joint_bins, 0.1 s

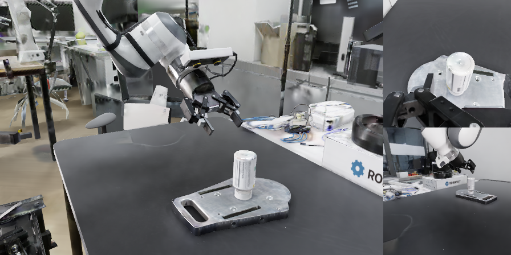R joints 48 36 -24 -103 -39 111 -49, 589 90 172, 11 -81 -57, -99 -14 0, 87. Camera 140 -528 438, 47 82 -33, 87 -50 0

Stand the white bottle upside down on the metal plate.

128 128 128 128 128 128 128 254
